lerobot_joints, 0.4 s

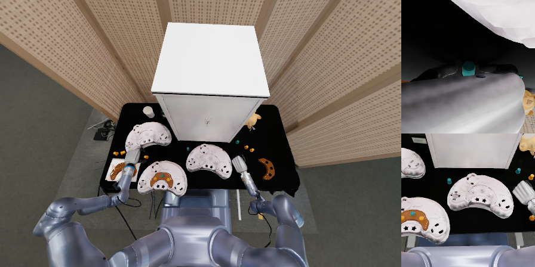R joints 26 -108 -14 -49 -73 74 -66, 378 -341 9, 41 -51 -76, 78 62 0, 35, tips 5 99 113, -7 129 139, -14 88 86, -30 82 72, -47 87 67. L joints -27 -86 2 -81 46 64 15, 388 366 41, 12 -32 -94, 95 32 1, 63, tips -14 97 127, -7 147 141, 8 84 88, 24 83 75, 41 91 65. Camera 222 -24 901, 37 -1 -93, 0 -100 2
{"right_j1.pos": 25.8, "right_j2.pos": -107.5, "right_j3.pos": -13.6, "right_j4.pos": -49.0, "right_j5.pos": -72.7, "right_j6.pos": 73.9, "right_j7.pos": -66.3, "right_grip.pos": 36, "right_thumb_x.pos": 5.2, "right_thumb_y.pos": 99.2, "right_thumb_z.pos": 112.8, "right_index_x.pos": -6.7, "right_index_y.pos": 129.4, "right_index_z.pos": 139.1, "right_middle_x.pos": -13.7, "right_middle_y.pos": 88.2, "right_middle_z.pos": 85.7, "right_ring_x.pos": -29.5, "right_ring_y.pos": 82.0, "right_ring_z.pos": 72.5, "right_little_x.pos": -47.0, "right_little_y.pos": 87.3, "right_little_z.pos": 66.5, "left_j1.pos": -26.6, "left_j2.pos": -86.0, "left_j3.pos": 2.2, "left_j4.pos": -80.9, "left_j5.pos": 45.7, "left_j6.pos": 64.5, "left_j7.pos": 14.8, "left_grip.pos": 67, "left_thumb_x.pos": -13.6, "left_thumb_y.pos": 97.0, "left_thumb_z.pos": 127.0, "left_index_x.pos": -6.9, "left_index_y.pos": 146.8, "left_index_z.pos": 141.1, "left_middle_x.pos": 8.3, "left_middle_y.pos": 84.1, "left_middle_z.pos": 88.4, "left_ring_x.pos": 23.8, "left_ring_y.pos": 83.5, "left_ring_z.pos": 74.8, "left_little_x.pos": 40.9, "left_little_y.pos": 91.0, "left_little_z.pos": 65.1}

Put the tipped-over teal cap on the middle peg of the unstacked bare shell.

{"right_j1.pos": 25.8, "right_j2.pos": -107.5, "right_j3.pos": -13.6, "right_j4.pos": -49.0, "right_j5.pos": -72.7, "right_j6.pos": 73.9, "right_j7.pos": -66.3, "right_grip.pos": 0, "right_thumb_x.pos": 6.4, "right_thumb_y.pos": 102.0, "right_thumb_z.pos": 105.0, "right_index_x.pos": -6.6, "right_index_y.pos": 120.2, "right_index_z.pos": 136.1, "right_middle_x.pos": -13.7, "right_middle_y.pos": 88.2, "right_middle_z.pos": 85.7, "right_ring_x.pos": -29.5, "right_ring_y.pos": 82.0, "right_ring_z.pos": 72.5, "right_little_x.pos": -47.0, "right_little_y.pos": 87.3, "right_little_z.pos": 66.6, "left_j1.pos": -26.7, "left_j2.pos": -86.0, "left_j3.pos": 2.2, "left_j4.pos": -80.9, "left_j5.pos": 45.7, "left_j6.pos": 64.5, "left_j7.pos": 14.8, "left_grip.pos": 73, "left_thumb_x.pos": -13.6, "left_thumb_y.pos": 97.2, "left_thumb_z.pos": 126.8, "left_index_x.pos": -6.8, "left_index_y.pos": 146.5, "left_index_z.pos": 141.2, "left_middle_x.pos": 8.3, "left_middle_y.pos": 84.1, "left_middle_z.pos": 88.4, "left_ring_x.pos": 23.8, "left_ring_y.pos": 83.5, "left_ring_z.pos": 74.8, "left_little_x.pos": 40.9, "left_little_y.pos": 91.0, "left_little_z.pos": 65.1}
